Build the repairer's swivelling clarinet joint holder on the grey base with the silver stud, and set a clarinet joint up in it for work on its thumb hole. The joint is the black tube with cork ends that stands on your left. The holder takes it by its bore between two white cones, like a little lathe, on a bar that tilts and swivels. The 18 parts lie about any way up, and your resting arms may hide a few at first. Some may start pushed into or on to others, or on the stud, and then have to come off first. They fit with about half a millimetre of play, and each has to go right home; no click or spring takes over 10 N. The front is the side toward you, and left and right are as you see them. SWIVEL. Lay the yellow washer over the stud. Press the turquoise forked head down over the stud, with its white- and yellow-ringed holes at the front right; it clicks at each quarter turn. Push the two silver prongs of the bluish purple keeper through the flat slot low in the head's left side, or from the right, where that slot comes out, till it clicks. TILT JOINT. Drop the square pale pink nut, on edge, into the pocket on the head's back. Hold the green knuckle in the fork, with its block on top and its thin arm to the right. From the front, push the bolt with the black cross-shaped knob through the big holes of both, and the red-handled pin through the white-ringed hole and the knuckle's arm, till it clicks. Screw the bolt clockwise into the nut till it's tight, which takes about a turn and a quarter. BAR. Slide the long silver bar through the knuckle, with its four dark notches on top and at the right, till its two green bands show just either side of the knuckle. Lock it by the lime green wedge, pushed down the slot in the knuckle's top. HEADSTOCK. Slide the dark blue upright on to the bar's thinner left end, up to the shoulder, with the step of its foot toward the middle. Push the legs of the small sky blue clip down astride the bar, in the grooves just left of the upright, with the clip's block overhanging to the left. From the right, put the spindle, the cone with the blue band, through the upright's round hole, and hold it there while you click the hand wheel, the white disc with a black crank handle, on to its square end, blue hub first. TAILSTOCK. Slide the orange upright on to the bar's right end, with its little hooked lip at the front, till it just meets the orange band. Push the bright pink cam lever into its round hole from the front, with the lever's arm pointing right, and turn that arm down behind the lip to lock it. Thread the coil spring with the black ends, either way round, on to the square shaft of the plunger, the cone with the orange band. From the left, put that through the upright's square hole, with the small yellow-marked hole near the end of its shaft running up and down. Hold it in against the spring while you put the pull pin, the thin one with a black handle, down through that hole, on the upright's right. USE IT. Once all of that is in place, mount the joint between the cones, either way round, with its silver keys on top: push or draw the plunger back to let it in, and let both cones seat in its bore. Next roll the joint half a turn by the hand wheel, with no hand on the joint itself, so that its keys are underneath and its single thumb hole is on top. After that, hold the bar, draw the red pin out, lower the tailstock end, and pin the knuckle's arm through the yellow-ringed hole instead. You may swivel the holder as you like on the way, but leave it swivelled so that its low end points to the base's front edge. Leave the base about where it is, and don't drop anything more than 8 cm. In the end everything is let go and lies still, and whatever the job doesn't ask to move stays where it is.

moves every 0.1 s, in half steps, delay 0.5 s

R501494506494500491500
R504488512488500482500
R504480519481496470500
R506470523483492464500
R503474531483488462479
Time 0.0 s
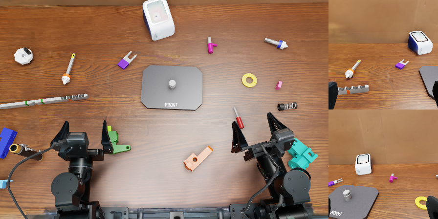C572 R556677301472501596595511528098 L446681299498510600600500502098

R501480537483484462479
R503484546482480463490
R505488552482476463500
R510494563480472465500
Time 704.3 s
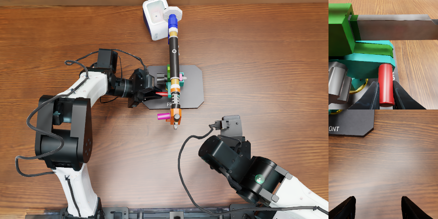C572 R539695290499583555600496508047 L496706329591541500501499400014

R448502494459478542500
R448494501463480547500
R448486505467482552500
R449478511469484556500
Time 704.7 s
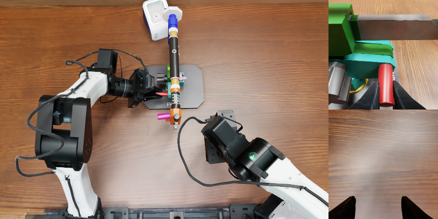C572 R536701289490594532599506512047 L496706329591541500501499400014

R448470515474486560500
R453462523480490561500
R456458528483492564500
R461450536488494564500
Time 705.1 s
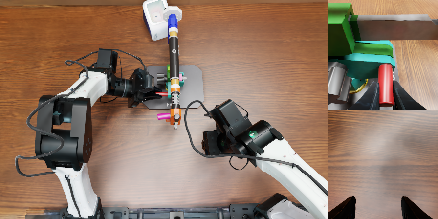C572 R533705289475596510596523513047 L496706329591541500501499400014

R465446541491496566500
R472440548497498568500
R475438554500502568500
R479434566504504568500
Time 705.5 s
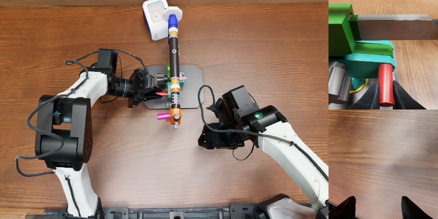C572 R530705291454589495588546508047 L496706329591541500501499400014

R484430576509506569500
R473434588511506558500
R463440589513504548500
R460446579510502538500
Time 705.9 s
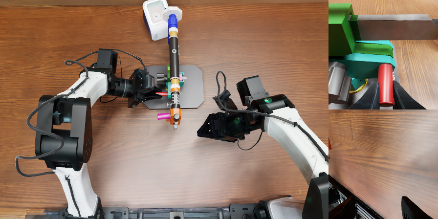C572 R528702296433574490574567500047 L496706329591541500501499400014

R470456555501502530500
R471466543499500523500
R468472539499498519500
R465474537500498517500
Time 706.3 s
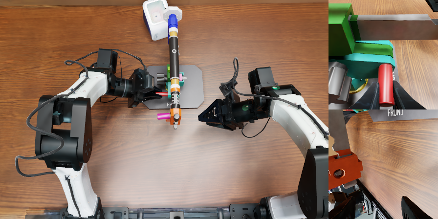C572 R527697307417555495555583498047 L496706329591540500501499400014

R469476532500498514500
R473476525500498514500
R480476522501498513500
R479480517501498513500
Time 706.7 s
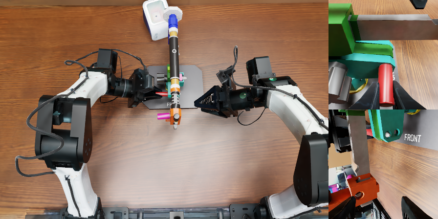C572 R523694315412548498548588499047 L496706329591540500501499400014

R475482515501498513500
R473486511501498513500
R476490507498498511500
R484492501495498511500
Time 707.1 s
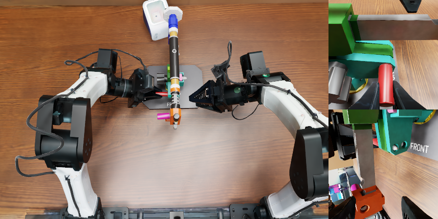C572 R520694319412547498547588499047 L496706329591540501501499400014

R490494500496498509500
R493494500496498509500
R493496500496496509500
R494496498496496509500
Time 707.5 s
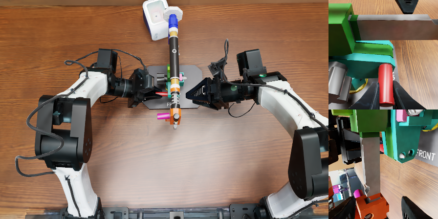C572 R517693321411546500546589501047 L496706329591540501501499400014

R493494500499496509500
R493490500499496509500
R494490501502498508500
R496492502
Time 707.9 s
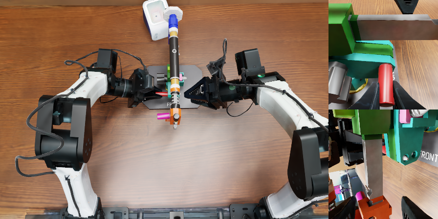C572 R517693321411545500545589500047 L496706329591540501501499400014

R499494502
hold
hold
hold
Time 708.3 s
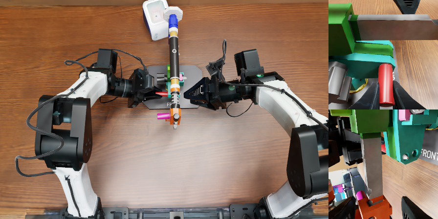C572 R516694321410543498543590498047 L496706329591540501501499400014

hold
R483506500501498498500
R468512500
R463516497497496498500
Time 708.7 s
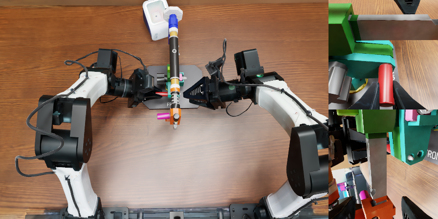C572 R516693321409541498541591499047 L496706329591540501501499400014

R470524494491500496500
R478526497492502494500
R482524495493504495500
R487526494492504494500
R490528493490504493500
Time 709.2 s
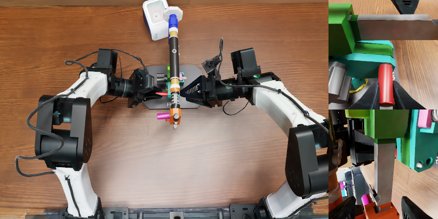C572 R512692322408540497540592504047 L496706329591540501501499400014

R491528496493504493500
R489528495493504493500
R492528494493504493500
R493526495493504493500
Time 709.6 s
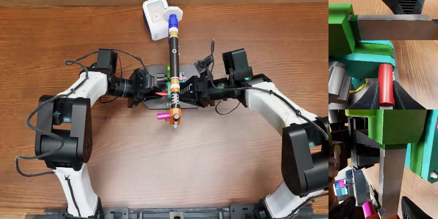C572 R507693322408539496538592505047 L496706329591540501501499400014

R498524496495504494500
R501522496495502494500
R502520494495502494500
R501520496496502492500
